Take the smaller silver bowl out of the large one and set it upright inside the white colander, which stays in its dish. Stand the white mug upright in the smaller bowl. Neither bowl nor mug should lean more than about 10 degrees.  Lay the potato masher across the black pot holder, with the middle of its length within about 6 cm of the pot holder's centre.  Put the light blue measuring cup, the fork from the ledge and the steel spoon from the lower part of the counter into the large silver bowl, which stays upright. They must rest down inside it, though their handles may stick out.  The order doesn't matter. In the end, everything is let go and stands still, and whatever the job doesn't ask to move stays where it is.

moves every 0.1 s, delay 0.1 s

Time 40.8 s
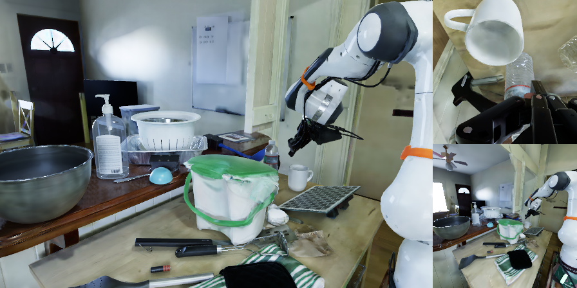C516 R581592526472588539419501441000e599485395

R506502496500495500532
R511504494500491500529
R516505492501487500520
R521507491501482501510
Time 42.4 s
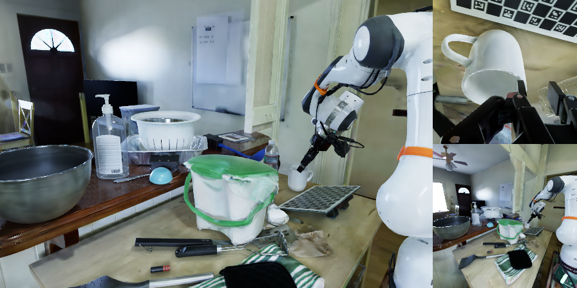C516 R589606519460589521448497414032e602489403

R494510511504500501500
R494513509504500501500
R494515509504500501500
R495514508504500501500
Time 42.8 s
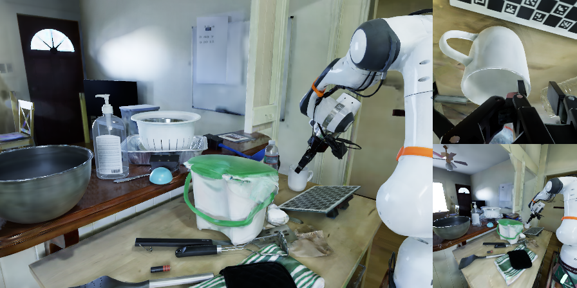C516 R588608521459589522448498414032e601491405

R496513508504500501500
R496511508504500501500
R497509507504500501500
R497507507504500501500
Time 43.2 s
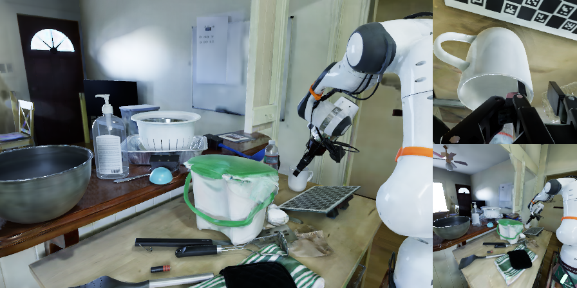C516 R587611521459589522448497414032e601492407

R498505507504500501500
R498504506504500501500
R499503506504500501500
R499502506504500501500
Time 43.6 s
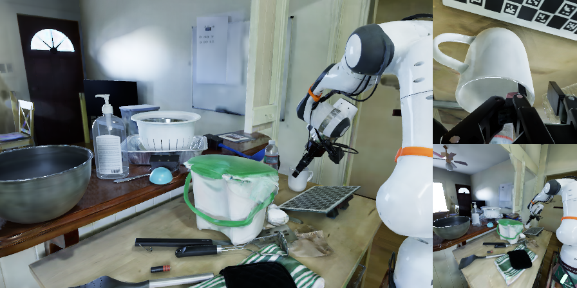C516 R586612522459589522448497414032e600492408

R499502506504500501468
R499502506504500501468
R500502504503500500471
R500501502502500500481
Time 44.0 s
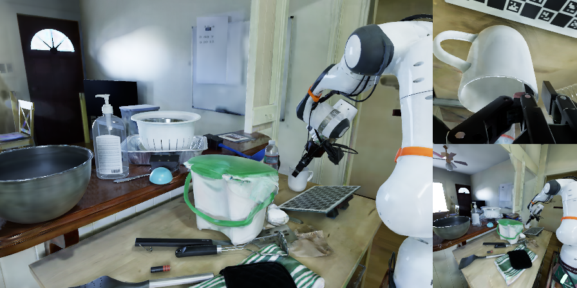C516 R586613523459588524448499415009e600493408

R499500500501499500491
R499500500500499500492
R500500499500500500492
hold
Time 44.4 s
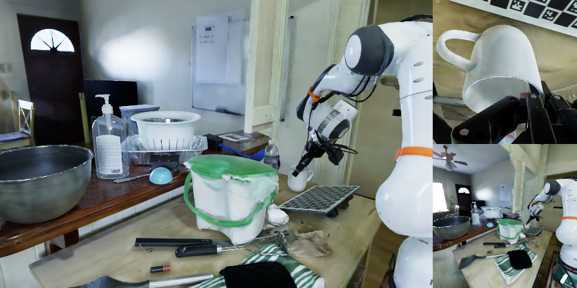C516 R586613523459588525449500414008e601493408

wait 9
R500495499
R500490499
R499480499
R499470499
R496454498
R493441497500499500492
R490439495
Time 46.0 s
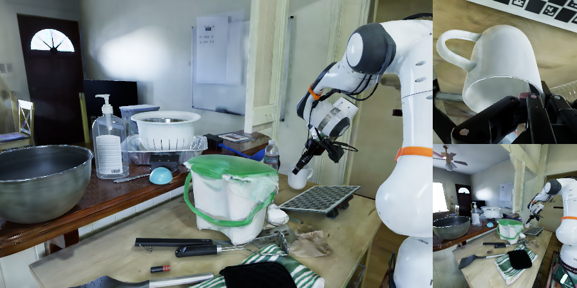C516 R586607524459587526448501414008e601491406

R490442494500498500492
R493458494
R497474493
R501485493
